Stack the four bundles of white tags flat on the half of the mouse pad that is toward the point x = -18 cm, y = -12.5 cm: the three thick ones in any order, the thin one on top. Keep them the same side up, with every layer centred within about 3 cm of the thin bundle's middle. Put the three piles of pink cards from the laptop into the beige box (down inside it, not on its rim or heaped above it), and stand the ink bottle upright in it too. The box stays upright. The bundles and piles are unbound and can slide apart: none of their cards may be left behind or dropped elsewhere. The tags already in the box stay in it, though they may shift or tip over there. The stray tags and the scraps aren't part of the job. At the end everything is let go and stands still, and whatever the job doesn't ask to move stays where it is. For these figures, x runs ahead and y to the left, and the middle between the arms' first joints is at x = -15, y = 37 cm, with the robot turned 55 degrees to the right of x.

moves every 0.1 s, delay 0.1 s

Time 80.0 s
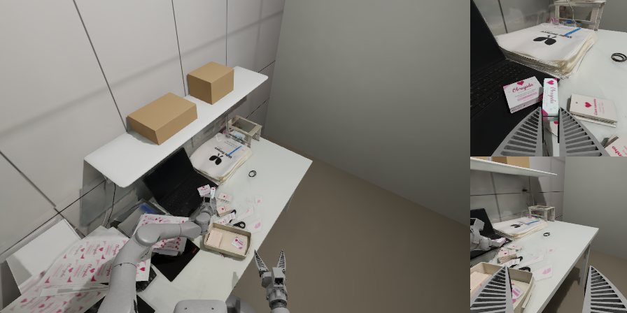C546 R549769356500533594600501500119e525722195 L474815461507555583600500492024e426707347

L513512503
L511510501
L507510499
L504511499
L499508498
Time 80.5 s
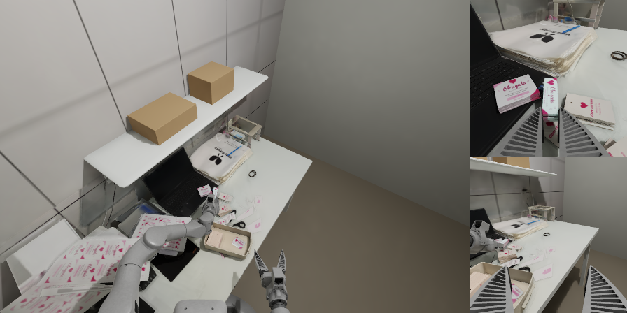C546 R549769356500533594600501500119e525722195 L477818463506555583600500492024e430710346

L496505498
L493502499
L491501499
L491499499
L490499499
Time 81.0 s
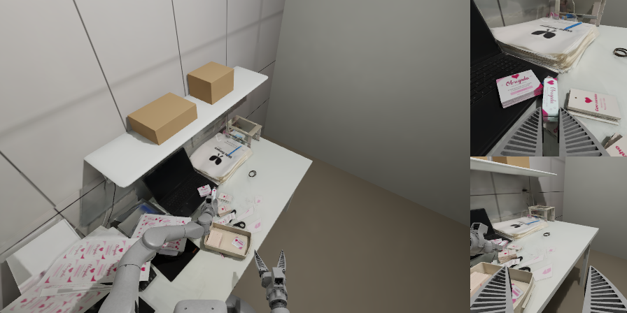C546 R549769356500533594600501500119e525722195 L474820461507556583600499492024e428711346

L490499498
L490499499
L488499499
L486499499
L485499500
